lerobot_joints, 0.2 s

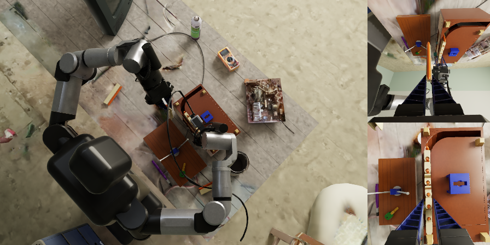R joints -87 -66 69 -91 -108 70 -129, 436 -137 152, 6 41 -91, 99 -14 0, 26. L joints -98 60 -55 -83 125 84 -47, 387 18 324, -8 -55 -83, 99 -13 -1, 14. Camera 210 -256 1451, 15 16 -97, 70 -71 -1
{"right_j1.pos": -87.2, "right_j2.pos": -66.3, "right_j3.pos": 69.3, "right_j4.pos": -90.6, "right_j5.pos": -107.8, "right_j6.pos": 70.3, "right_j7.pos": -129.1, "right_grip.pos": 25, "left_j1.pos": -97.5, "left_j2.pos": 59.9, "left_j3.pos": -54.6, "left_j4.pos": -83.1, "left_j5.pos": 124.7, "left_j6.pos": 84.0, "left_j7.pos": -47.0, "left_grip.pos": 14}

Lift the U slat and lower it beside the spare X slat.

{"right_j1.pos": -89.7, "right_j2.pos": -67.1, "right_j3.pos": 68.0, "right_j4.pos": -90.2, "right_j5.pos": -109.6, "right_j6.pos": 73.4, "right_j7.pos": -128.6, "right_grip.pos": 26, "left_j1.pos": -97.5, "left_j2.pos": 59.9, "left_j3.pos": -54.6, "left_j4.pos": -83.1, "left_j5.pos": 124.7, "left_j6.pos": 84.0, "left_j7.pos": -47.0, "left_grip.pos": 0}
